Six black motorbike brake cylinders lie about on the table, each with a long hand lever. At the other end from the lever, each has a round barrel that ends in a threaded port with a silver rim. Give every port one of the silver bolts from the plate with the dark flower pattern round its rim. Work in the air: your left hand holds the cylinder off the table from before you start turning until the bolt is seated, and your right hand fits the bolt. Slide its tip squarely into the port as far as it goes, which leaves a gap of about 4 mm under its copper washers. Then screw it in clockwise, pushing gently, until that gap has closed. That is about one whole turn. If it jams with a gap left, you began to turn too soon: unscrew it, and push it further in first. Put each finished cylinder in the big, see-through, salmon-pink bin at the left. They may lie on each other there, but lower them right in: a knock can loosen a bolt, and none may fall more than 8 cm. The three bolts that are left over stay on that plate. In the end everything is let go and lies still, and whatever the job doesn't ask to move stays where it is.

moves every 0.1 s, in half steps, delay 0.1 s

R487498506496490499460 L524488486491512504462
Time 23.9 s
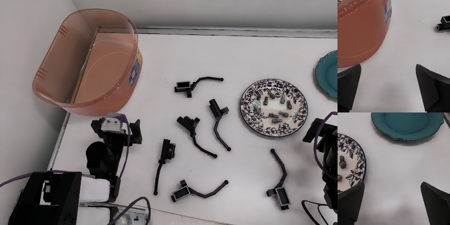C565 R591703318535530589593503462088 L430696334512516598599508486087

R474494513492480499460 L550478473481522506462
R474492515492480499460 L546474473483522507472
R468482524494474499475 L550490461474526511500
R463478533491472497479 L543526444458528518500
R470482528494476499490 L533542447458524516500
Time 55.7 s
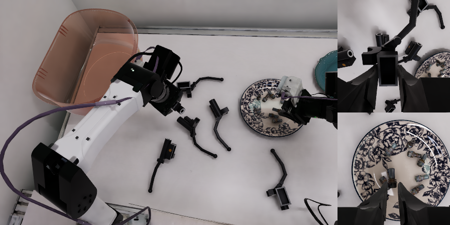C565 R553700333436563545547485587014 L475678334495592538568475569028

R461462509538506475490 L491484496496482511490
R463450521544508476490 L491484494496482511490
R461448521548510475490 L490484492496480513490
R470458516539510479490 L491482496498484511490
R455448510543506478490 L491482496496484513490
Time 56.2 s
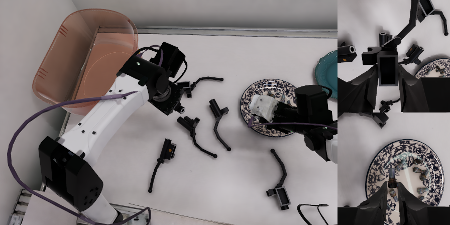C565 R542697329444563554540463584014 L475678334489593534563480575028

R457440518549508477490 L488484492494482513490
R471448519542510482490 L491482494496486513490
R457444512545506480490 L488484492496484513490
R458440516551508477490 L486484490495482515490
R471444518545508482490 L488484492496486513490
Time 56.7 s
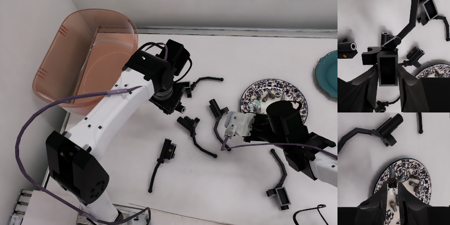C565 R530692327452559565531442576014 L475677334483594529557485581028

R455440512549504479490 L488484492497484515490
R458436516551508479490 L485486486495484515490
R471444519545510482490 L488482488496486513490
R453444512547506479490 L486484490498490513490
R454440516551508477490 L486484490498494511490
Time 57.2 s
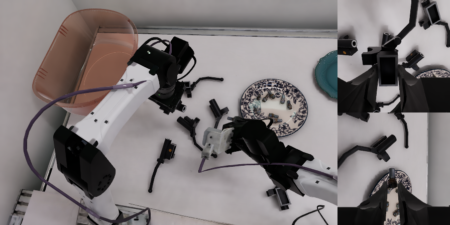C565 R518687323454551573517425563014 L476677334479595525551489585028

R465442519543508482490 L486484492500496510490
R448430514548506483490 L491484494500498510490
R443416521554508484490 L491486494502498510490
R452418525547508489490 L491486494501498508490
R440418515548506487490 L491492494499498506490
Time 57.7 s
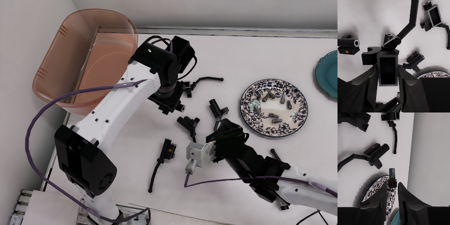C565 R507684321459542581501412547014 L475676333476594525550490586028

R446416516550508487490 L493496495
R452422517545508490490 L496496499
R448430514541506493490
R459432520536508496490
R460432524534510498490 L502502502
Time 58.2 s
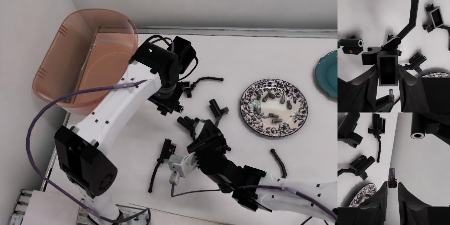C565 R497679320461532586489405530014 L474675332474593524550492586028

R467440520529508501490 L502502502
R473446521523508504490 L502502502
R478454524518508507490
R478456524516508507490
R478458524514508510490
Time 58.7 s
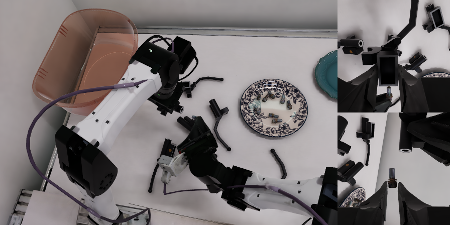C565 R492677322461527588485404522014 L474675332474594524550492586028

R482462522512508508490
R482462522512508508490
R480464522512508508490
R485464519510508508490
R491466516510508508490
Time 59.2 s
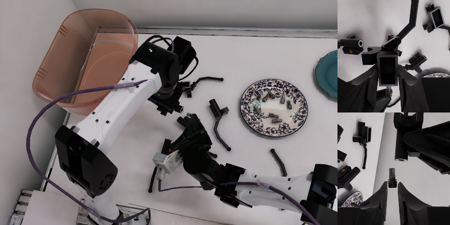C565 R488677324462525589484403520014 L474675332474594524550492586028

R496464513510508510490
R498464513510506508490
R498466513510506508490
R498466513510506508490
R498468511508506509490
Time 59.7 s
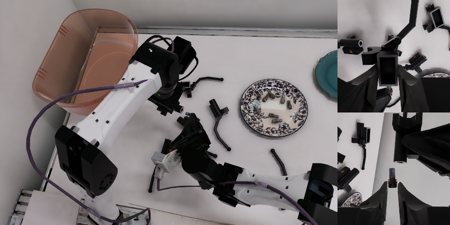C565 R488675324462524590485403519014 L474675332474594524550492586028

R499476508505506507490
R501488506503504504490
R503498504
R502504502
R502504500
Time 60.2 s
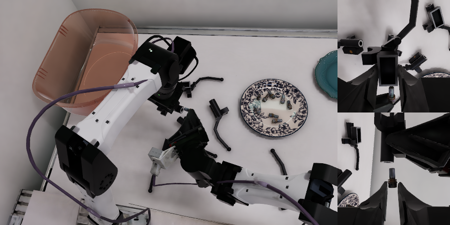C565 R488672325464519591489402516014 L474675332474594524550492586028

R500504500
hold
R500504500
R500504500
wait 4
R500510498 L504500497
R497514496 L506500497500502500490
R497516496500498500490 L508500497
R497512494 L511500494500504500490
R497506494 L513500492
R497502494 L515500491500506500490
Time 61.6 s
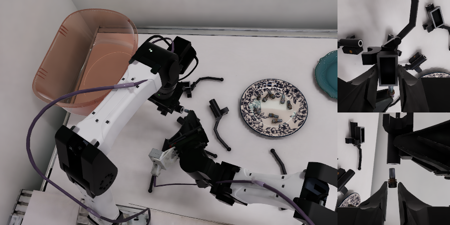C565 R487674325464521591487402517014 L474675332474594524550492586028

R497502494 L517500491
R499502494 L511500494
R499502494 L508500497
R499502494 L505500495
R499502494 L505500495
R499502494 L505500495
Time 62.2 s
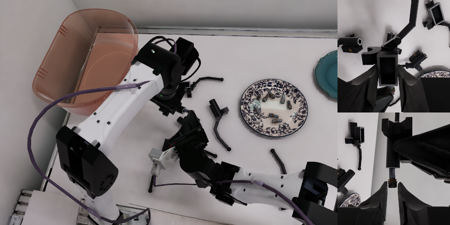C565 R487674325464520591488402517014 L475675332474594524551492585028

R499502494 L505500495
R499504494 L505500495
R497504494 L503500495
R497504494 L504500497
R497504496
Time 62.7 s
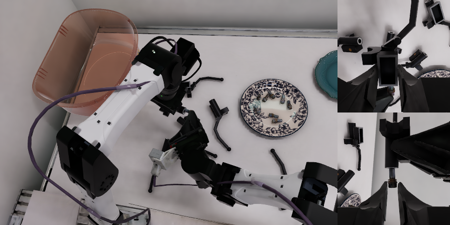C565 R488674325464519591490402516014 L476675331475594525552492585028

R497504496
R498502498
hold
L496500503
L496500503
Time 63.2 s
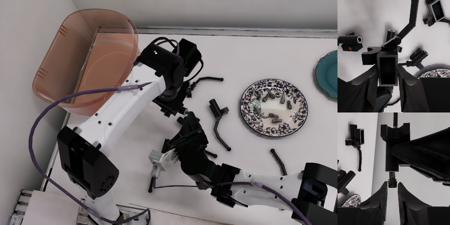C565 R487674324463519591489402516014 L477675331475594525553492584028

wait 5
R492502501498498500490 L508500497499502496490
R484500503498496500490 L513500494497502494490
R480500502498494502490 L517500491497502492490
R474500505498492502490 L518500489496502491490
R469500506499492504490 L520500488496502489490
R465500506499490504490 L522500488494502489490
R458500506499488506490 L526500485494504487490
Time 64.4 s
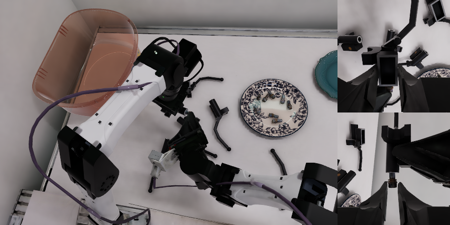C565 R486675325463520591488402517014 L477675330475594524553492584028

R460498505499488506490 L526498487496504489490
R464496504499490506490 L524498487496502489490
R466496504499490506490 L524498487496502489490
R468496502499490506490 L526498487496502487490
R468498502499490506490 L526498487496502487490
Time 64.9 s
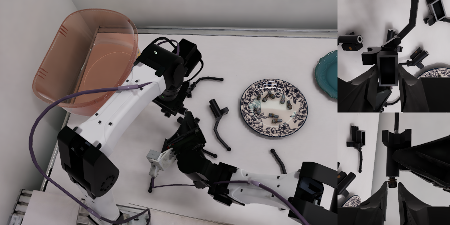C565 R486675325463520591487402517014 L477675331475594524553492584028

R468496502499490506490 L526498487496502487490
R470496501499490506490 L526498487496502487490
R471498499499490506490 L530500484494504487490
R473496499499490506490 L530498484494504487490
R480498502501494506490 L517498491497502492490
R487498504501496504490 L508498497499500496490
R491498506501500504490 L500498500500500498490
R493498507500502502490 L496498503502500502490
R495500507 L494500503
R495500507506488499524 L496500503
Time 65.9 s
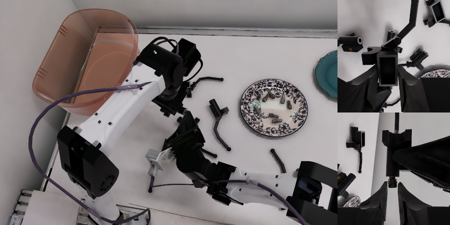C565 R485675325463520591487402517014 L476675331474593525553492585028

R497500507511476494524
R499500504515462491523
R509500504518460489500 L496500501
R511488506523458490500 L492498503
R509478503523456492500 L490498502
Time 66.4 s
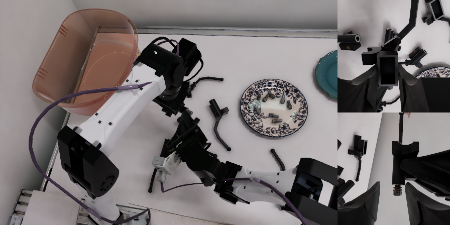C565 R484678326447520583478403509038 L478675332477594526553490584028

R506480499523454492500 L489498498
R506480497523452490500 L491500496
R506480497523452490500 L493500495
R505480495523452490500 L493500495
R507480495523452490500 L495498495
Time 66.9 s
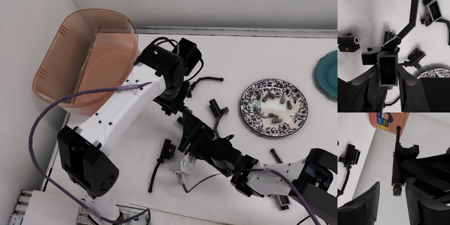C565 R484678326427518566470405492038 L477675332476593526553490584028

R507480493523454490500 L495498493
R506480491519466494500 L497498492
R506480489514480498500 L497498494
R504478489511490502500 L499498496
R507478493509496503500 L502496500
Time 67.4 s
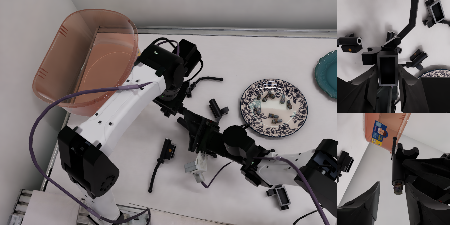C565 R484679326417518552468407480038 L476676331474593525553492584028

R509478496507498505500 L504496501
R508476497507500505500 L505496503
R508476499507502505500 L505496505
R507476503507502505500 L503496506
R505482505505504503500 L503498506
